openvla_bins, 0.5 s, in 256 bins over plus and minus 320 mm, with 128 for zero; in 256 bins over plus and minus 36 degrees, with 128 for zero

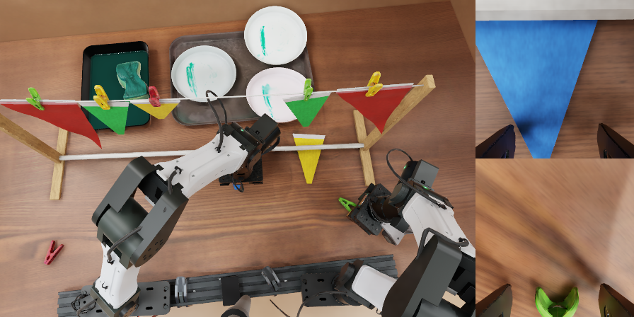R 299 127 841, -21 16 97, -63 74 -25, 55. L 7 49 864, 1 31 95, 100 -4 1, 54. Camera 853, 0 -32 -95

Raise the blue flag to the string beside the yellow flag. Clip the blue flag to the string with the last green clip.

128 128 128 128 128 129 149 128 128 128 128 128 128 147
